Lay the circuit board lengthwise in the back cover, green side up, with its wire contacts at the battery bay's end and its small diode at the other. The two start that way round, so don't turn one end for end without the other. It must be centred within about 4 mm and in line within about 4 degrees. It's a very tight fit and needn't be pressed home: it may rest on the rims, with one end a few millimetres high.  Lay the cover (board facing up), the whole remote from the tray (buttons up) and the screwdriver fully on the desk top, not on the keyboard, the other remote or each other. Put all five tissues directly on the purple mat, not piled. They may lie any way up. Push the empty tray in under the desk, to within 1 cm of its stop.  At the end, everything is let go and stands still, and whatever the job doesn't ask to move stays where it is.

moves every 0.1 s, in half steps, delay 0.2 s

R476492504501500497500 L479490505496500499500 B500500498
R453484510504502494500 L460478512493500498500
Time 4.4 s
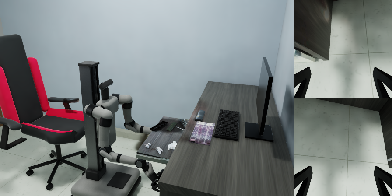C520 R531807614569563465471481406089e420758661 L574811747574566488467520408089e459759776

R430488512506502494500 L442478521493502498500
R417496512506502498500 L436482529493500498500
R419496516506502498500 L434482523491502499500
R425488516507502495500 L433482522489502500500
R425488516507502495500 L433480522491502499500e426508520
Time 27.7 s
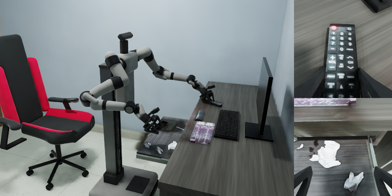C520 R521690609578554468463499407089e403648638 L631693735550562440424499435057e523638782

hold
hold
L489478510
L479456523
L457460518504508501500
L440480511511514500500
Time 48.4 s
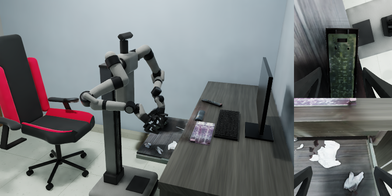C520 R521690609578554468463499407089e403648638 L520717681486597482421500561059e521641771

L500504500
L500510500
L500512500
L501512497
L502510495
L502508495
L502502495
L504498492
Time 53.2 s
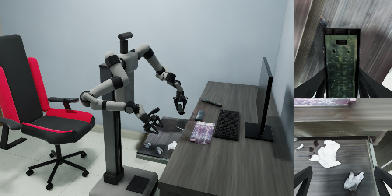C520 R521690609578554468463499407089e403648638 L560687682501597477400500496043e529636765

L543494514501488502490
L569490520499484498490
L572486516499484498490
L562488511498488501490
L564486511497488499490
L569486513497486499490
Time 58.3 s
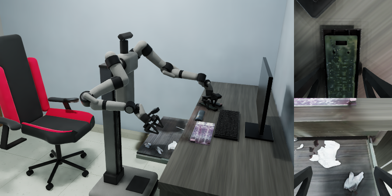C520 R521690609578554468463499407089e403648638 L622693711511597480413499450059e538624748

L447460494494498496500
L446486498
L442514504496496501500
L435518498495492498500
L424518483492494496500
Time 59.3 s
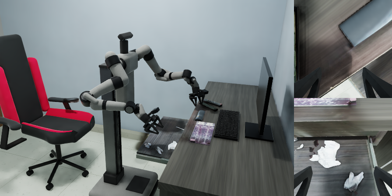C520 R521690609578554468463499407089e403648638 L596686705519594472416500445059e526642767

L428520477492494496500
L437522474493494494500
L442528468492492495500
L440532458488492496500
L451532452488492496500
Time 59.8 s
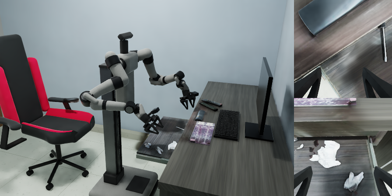C520 R521690609578554468463499407089e403648638 L580691700526591467420502441059e515654769

L459536447487494494500
L460534438486494492500
L466534442487494494500
L474530448489494493500e464518477
L483528459492494495500e474512482
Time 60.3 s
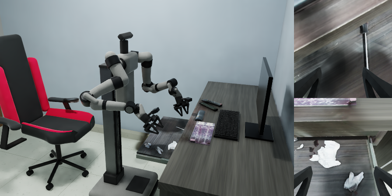C520 R521690609578554468463499407089e403648638 L568700687534585461424500435059e499666761

L483522464492496496500
L489514474495498498500
L492510479495498498500
L496510482
L491512480497498499500
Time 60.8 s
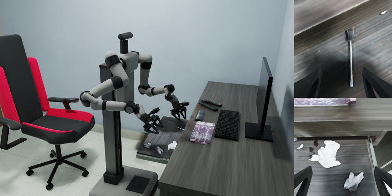C520 R521690609578554468463499407089e403648638 L565705680538582458427500432059e493669757

L491510482497498497500
L496506482
L495508485496500499500
L495506485496498499500e479506482
L496504489e479506482
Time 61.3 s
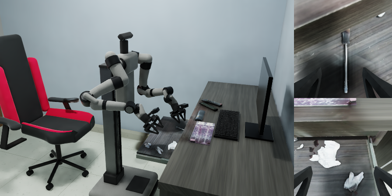C520 R521690609578554468463499407089e403648638 L564707677540581457428500431059e491670755

L491500488
L497498491
L497498492
L497498492
L497498492
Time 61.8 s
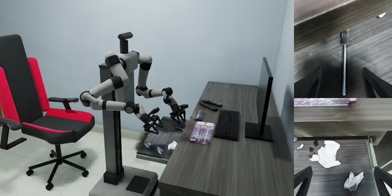C520 R521690609578554468463499407089e403648638 L564709676542581458429499430059e488671752

L498498494
L499498496
hold
hold
L504514494499502498469
L510528486499502498469
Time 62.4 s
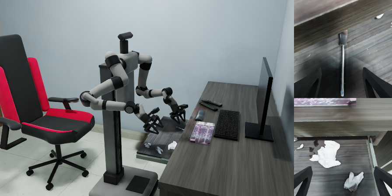C520 R521690609578554468463499407089e403648638 L563708675541580457429499430059e488671752

L512538485502502499482
L513528484
L516518486
L513516489
L509508495
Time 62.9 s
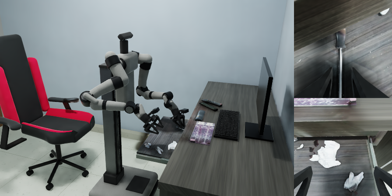C520 R521690609578554468463499407089e403648638 L565716672541580456428499431027e489671751

L509504497
L513504495
L513508495
L511508496
L511508496
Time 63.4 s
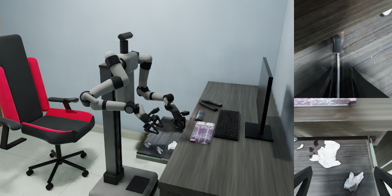C520 R521690609578554468463499407089e403648638 L566720670541580456427499431027e490670749

L512506498
L511500500
L510496503
L508496505
L508498505
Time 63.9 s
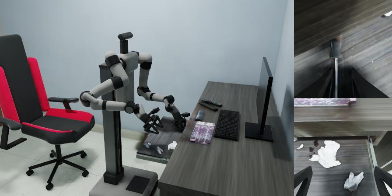C520 R521690609578554468463499407089e403648638 L567722668541580456427499432027e491670747

L505498502
hold
hold
L501498502500502500473
L501498502500502500473
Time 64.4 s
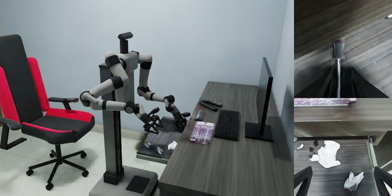C520 R521690609578554468463499407089e403648638 L567721669541580456427499431027e491670747

L501498502500500500486
L501500502500500500495
L501500502500500500496
hold
L484492514
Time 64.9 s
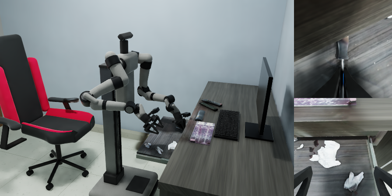C520 R521690609578554468463499407089e403648638 L568721669541580455427499432005e491670748

L467486527
L449490542
L439500550503498503496
L442502545
L444480546
L445456552501500502496
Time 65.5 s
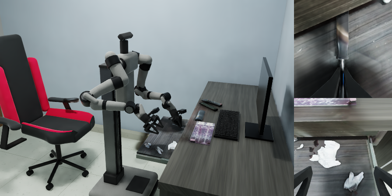C520 R521690609578554468463499407089e403648638 L559719679543579456428500430005e483671757

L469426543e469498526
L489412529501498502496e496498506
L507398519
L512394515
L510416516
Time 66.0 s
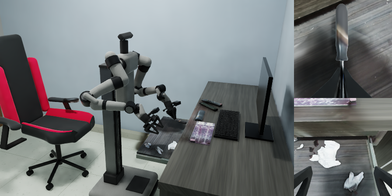C520 R521690609578554468463499407089e403647638 L552704687541580457428499430002e478671763

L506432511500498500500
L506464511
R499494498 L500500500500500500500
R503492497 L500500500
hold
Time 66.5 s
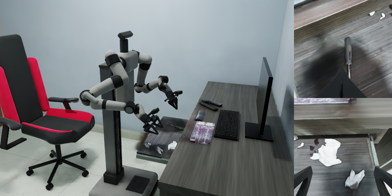C520 R520690610578555468462500407089e403646638 L555687690543579456429500429000e485668765

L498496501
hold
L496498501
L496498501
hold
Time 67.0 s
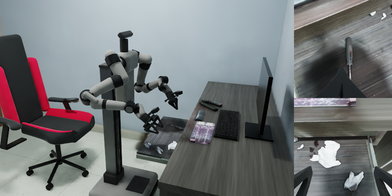C520 R521689609578554468462500407089e403645638 L555688690544579457430500429000e485668765

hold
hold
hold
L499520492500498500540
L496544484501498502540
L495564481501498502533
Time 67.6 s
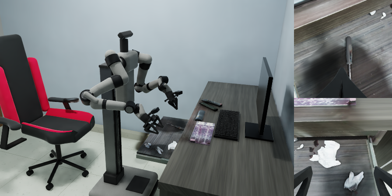C520 R521690609578554468462500407089e403645638 L555688690543579457429500429004e484668765

L496558482502498499512
L497548486e473508480
L496538489500498500500e470508475
L491524486
L493518488
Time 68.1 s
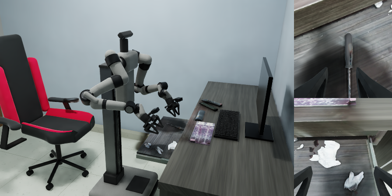C520 R521690609578554468462500407089e403645638 L555700687544580459431501428040e481668764

L498518490
L496520489
L496518489500500500500e482504481
L496514489e482504479
L491516488
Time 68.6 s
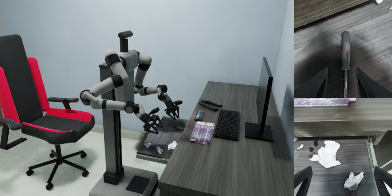C520 R521690609578554468462500407089e403645638 L555705685544580459432500427040e479669762

L494516489
L497512492
L497504492
L498502494e493500492
L496502495
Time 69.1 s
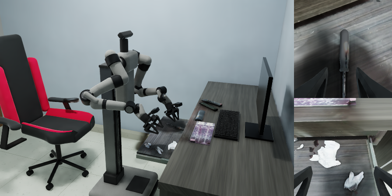C520 R521690609578554468462500407089e403645638 L554708684544580459432499427040e477670759

L493500494
L496500495
hold
hold
hold
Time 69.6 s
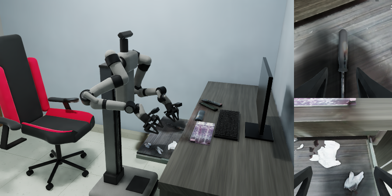C520 R521690609578554468462500407089e403645638 L554709684544580458432499427040e476670759

hold
L505514492
L513528483
L518534480
L525524482
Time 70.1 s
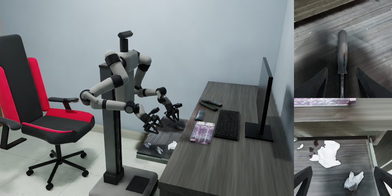C520 R521690609578554468462500407089e403645638 L554711683543580458432499427040e476670758

L522518485
L517516489
L514506497
L515504499
L516506498e501500485
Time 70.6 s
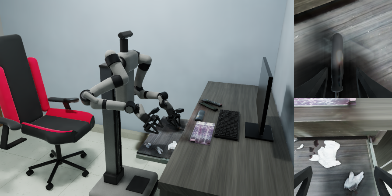C520 R521690609578554468462500407089e403645638 L557718678543580458431499428040e478670754

L514508497e500500483
L513506495
L509512497
L510510498
L511502502
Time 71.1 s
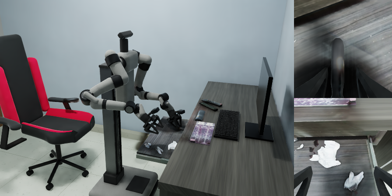C520 R521690609578554468462500407089e403645638 L559720677543580458431499428040e479670752

L511496502
L508498505
L508498504
L508498504
L506498504
L506496504
L503496501
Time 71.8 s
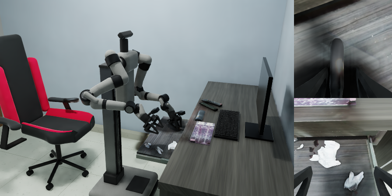C520 R521690609578554468462500407089e403645638 L559722676543580458431499427040e479670751

hold
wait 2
L501498502503500501460
L501500502503500501460
L500498500500500500474
L498500501500500500482
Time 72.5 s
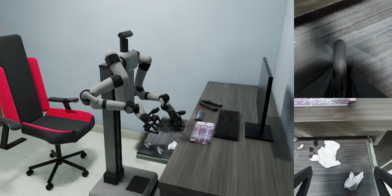C520 R521690609578554468462500407089e403645638 L560721676544580458431499427018e479670751

L498500501500500500483
L498500501500500500483
L500474500
L500450500
L505416496
L509396490
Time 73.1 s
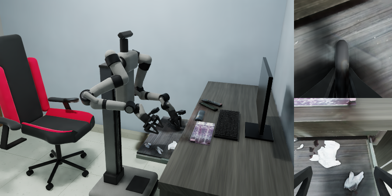C520 R521690609578554468462500407089e403645638 L560718678543580459432499427018e481670750

L513384489
L515384488
L510404488
L509422490
L502458493
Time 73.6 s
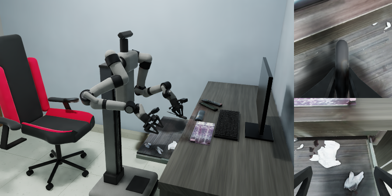C520 R521690609578554468462500407089e403645638 L563695677543580459432500427018e486669748

L499480492
L497494497
L495496498
L497496497
L497496499
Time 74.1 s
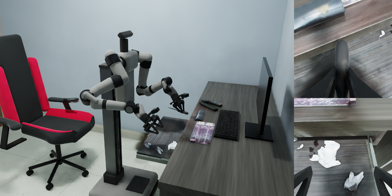C520 R521690609578554468462500407089e403645638 L564688676544580459432500427018e490668746

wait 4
L521494505501504502490
L544488509501508502490
L570482517501508497490
L573484520501510497490
L561488514500510500490
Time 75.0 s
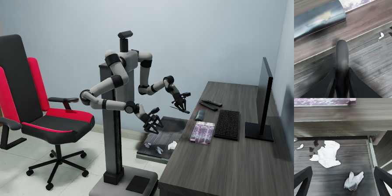C520 R521690609578554468462500407089e403645638 L568686676542580457429499430018e495666747

L568486516501510497490
L571488514499512498490
L576486521499508498490
L576490521501508497490
L574494516499512498490e560444531
